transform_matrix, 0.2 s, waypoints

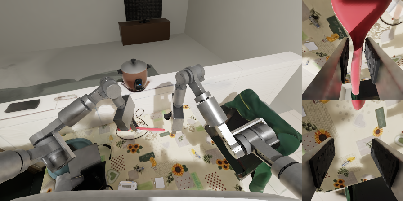R 516 -109 226, 0 0 -100, 100 -8 0, 45. L 540 99 198, -2 -29 -96, 100 -10 1, 19. Base. Camera 60 2 850, 73 1 -68, 0 -100 -1
right matrix: 0.076 0.997 0.002 0.516 0.997 -0.076 0.004 -0.109 0.004 0.002 -1.000 0.226; gripper: 0.045
left matrix: 0.096 0.995 -0.016 0.540 0.952 -0.097 -0.290 0.099 -0.290 0.012 -0.957 0.198; gripper: 0.019
base: 0.000 0.000 0.000

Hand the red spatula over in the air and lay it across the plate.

right matrix: 0.076 0.997 0.009 0.518 0.997 -0.077 0.007 -0.111 0.008 0.008 -1.000 0.237
left matrix: 0.092 0.996 -0.010 0.543 0.953 -0.091 -0.288 0.107 -0.288 0.017 -0.957 0.205; gripper: 0.000
base: 0.000 0.000 0.001
